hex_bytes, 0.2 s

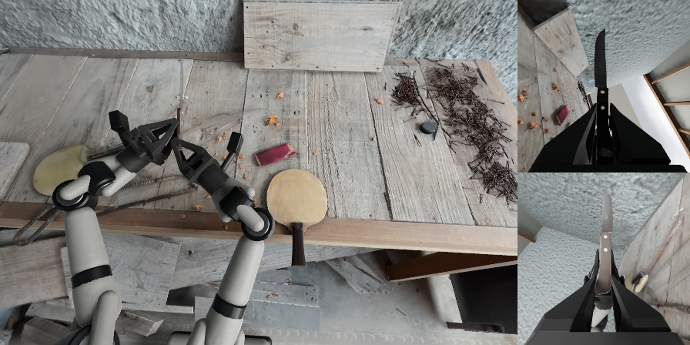R -185 459 325, -71 -23 66, 1 94 35, 23. L -195 445 368, 76 -23 61, -1 -94 -35, 20. Base. Camera 624, -2 88 48, 100 2 0

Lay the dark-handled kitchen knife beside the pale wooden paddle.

8048087FA80A802801F148168037F77DF81B80B834800800800
